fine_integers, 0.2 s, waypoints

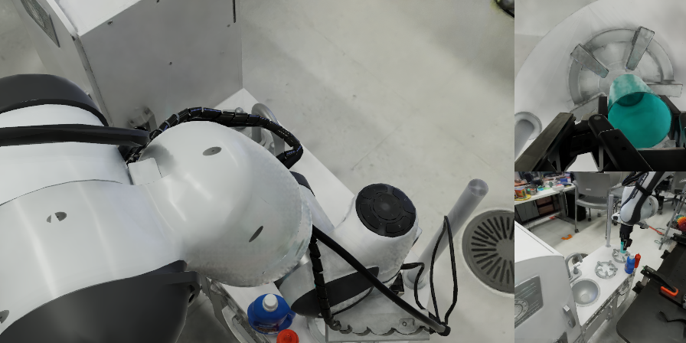R 609 -144 90, 0 -2 -100, -81 58 -1, 47. Camera 323 -274 1052, 29 37 -88, 79 -61 0
60876,-14402,8964,14333,-27797,257,4712

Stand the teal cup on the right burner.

61133,-14429,8678,14547,-27850,39,707
